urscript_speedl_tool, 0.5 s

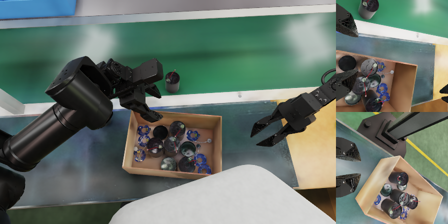R 271 666 181, -53 80 -29, -48 0 88, 23. L -25 675 292, 54 84 5, 9 0 -100, 65. Camera 861, 0 93 38, 100 0 0

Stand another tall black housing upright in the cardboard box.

speedl(in_tool([0.000, 0.000, 0.000, 0.00, 0.00, 0.00]), a=5) # right
rq_move(194) # right
speedl(in_tool([0.024, -0.110, 0.040, 0.17, 0.08, -0.25]), a=5) # left
rq_move(80) # left
